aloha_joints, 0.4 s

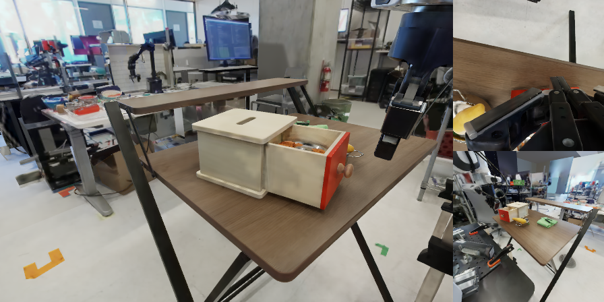R joints 36 11 -13 -150 -1 168 13, 436 177 100, 13 3 -99, -18 98 0, 3. Camera 354 550 235, 69 -62 -38, -68 -73 -3
[0.624, 0.195, -0.226, -2.609, -0.014, 2.938, 0.235, 0.03]

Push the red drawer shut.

[0.611, 0.352, -0.197, -2.608, 0.005, 3.156, 0.256, 0.00]
